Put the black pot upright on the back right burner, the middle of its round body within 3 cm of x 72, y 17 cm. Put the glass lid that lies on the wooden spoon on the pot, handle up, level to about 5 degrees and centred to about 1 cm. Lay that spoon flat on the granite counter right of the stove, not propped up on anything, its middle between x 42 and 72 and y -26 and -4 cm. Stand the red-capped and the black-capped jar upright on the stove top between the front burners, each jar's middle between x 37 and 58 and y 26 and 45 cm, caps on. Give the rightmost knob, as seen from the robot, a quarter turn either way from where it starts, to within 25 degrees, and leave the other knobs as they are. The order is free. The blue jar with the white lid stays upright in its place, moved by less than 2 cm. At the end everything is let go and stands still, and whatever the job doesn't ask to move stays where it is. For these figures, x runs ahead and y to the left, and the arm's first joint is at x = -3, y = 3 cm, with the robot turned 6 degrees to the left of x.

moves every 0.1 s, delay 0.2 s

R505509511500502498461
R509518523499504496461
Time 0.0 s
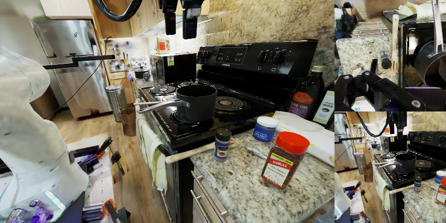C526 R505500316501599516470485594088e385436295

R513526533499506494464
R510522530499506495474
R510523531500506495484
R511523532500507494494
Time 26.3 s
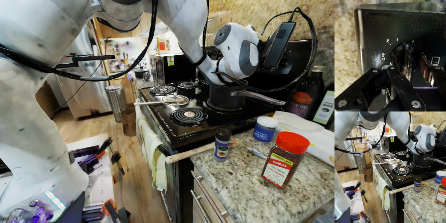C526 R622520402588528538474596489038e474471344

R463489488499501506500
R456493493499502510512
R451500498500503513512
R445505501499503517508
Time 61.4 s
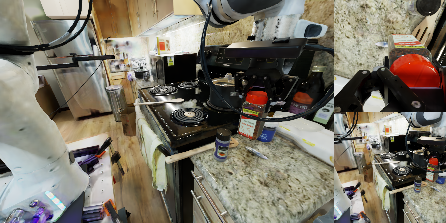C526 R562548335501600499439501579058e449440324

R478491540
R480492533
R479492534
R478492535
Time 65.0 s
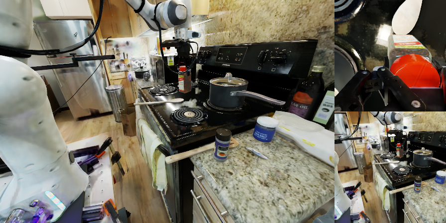C526 R520540436502600502439500579058e440445348

R487513536498502502490
R488513534498501502490
R491517526497501502490
R495520517497501502490
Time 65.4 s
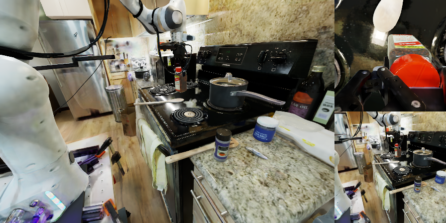C526 R515542446502600502439500579058e440448353

R498522511497502502490
R500521507497502502490
R501518506498501502490
R501515507
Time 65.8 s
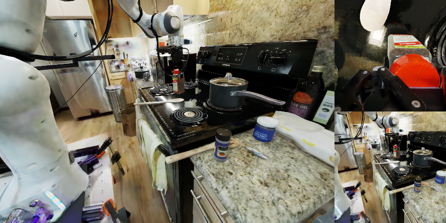C526 R513546451502600501439500579058e441452357

R500513507
R501513507
R501514506
R501513506
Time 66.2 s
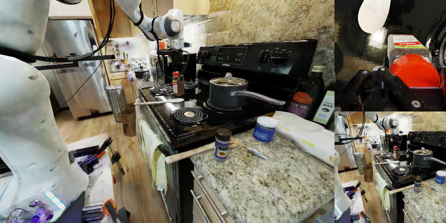C526 R513549452501600500439501579058e442453358

R501512505
R501509505
R501508504
R501506504500501501531
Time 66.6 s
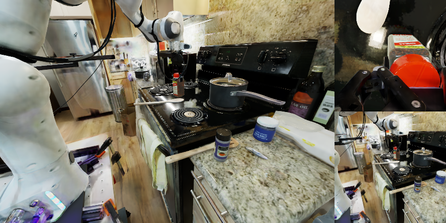C526 R513551452501600500439501579058e442454359

R501506504500501501531
R501506504500501501531
R501505503500501501521
R501505501500501501512
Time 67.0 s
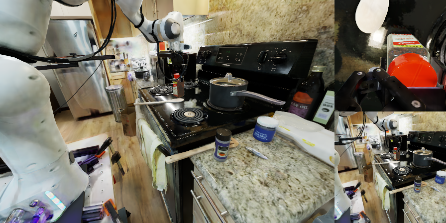C526 R513552453501600500439501579072e442454359

R501504500
hold
hold
R498498500
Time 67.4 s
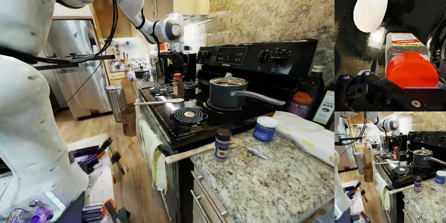C526 R513553453501600500439501580089e443455360

R498498500
R498499499
R498499499
R498499498
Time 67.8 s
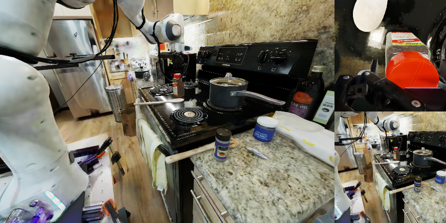C526 R513553454500600500440500580089e443455360

R498499498
R498499498
R498499498
R498499498
R498499498
R498499498
R499499498
R499499498
R499499498
R499499498
R499499498
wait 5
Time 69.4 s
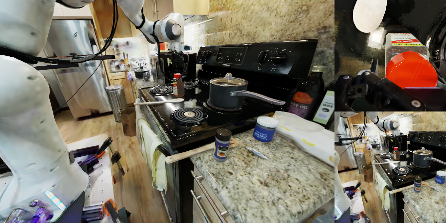C526 R513553454500600500440500580089e443455360

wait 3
R491485491
R482470481
R472466472500504500500
R466467465500507500500
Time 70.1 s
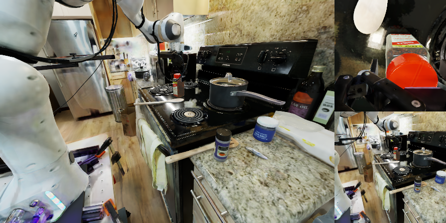C526 R512552453500600500440500580089e442454358

R466475463499509499500
R467492460499512499461
R469506460499516498461
R476514466499515497465
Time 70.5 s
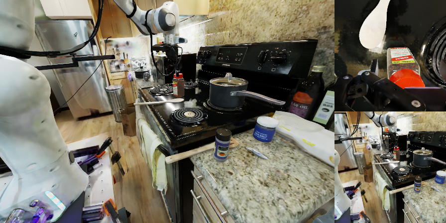C526 R503543445498600501445498583087e437445350

R478521469499516497475
R480523473500516497484
R483522476500515496495
R490515484501511496500
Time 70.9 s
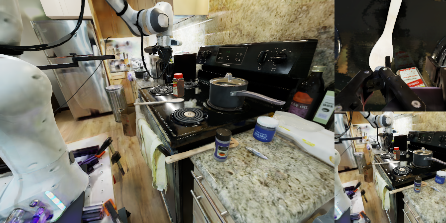C526 R494546435497600499458500591052e432440342

R493512487501509496500
R496509490501508496500
R497509492501507496500
R498508493501506496500
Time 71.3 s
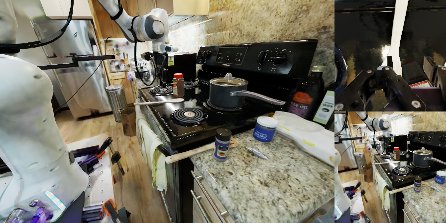C526 R489552429497600499470500595050e429437339

R499507495501505496500
R500505497501505496500
R501504498501504496500
R502504498501504496500
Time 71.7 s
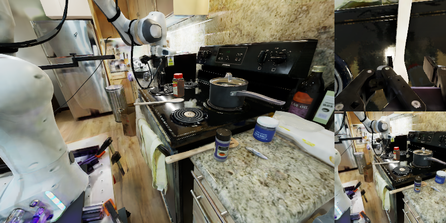C526 R487556426497600499476500597050e428437337

R502504498500504496500
R503502500500503496500
R505500502501502497500
R506498504501501497500
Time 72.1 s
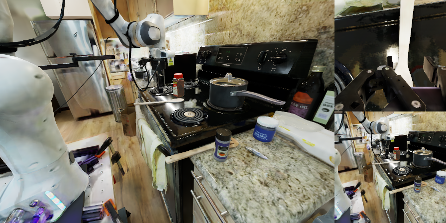C526 R485558424497600499480500598050e428436336

R507497504501500497500
R507497504501500497500
R506497505501500497500
R506497504501500497500
